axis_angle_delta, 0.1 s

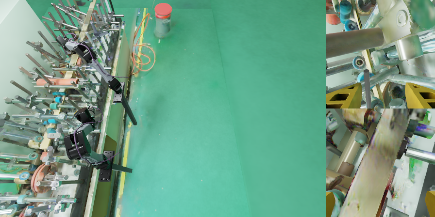R 448 -684 981, 29 -58 -76, -93 -37 -7, 90. L 238 -37 970, 76 -44 -48, -41 26 -88, 41. Camera -406 389 2034, 1 -42 -91, -100 -2 0

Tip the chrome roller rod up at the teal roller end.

right gripper: 9.0
left position: -3.0 -0.8 4.0; rotation: -0.76 0.62 0.18 10.3; gripper: 4.5
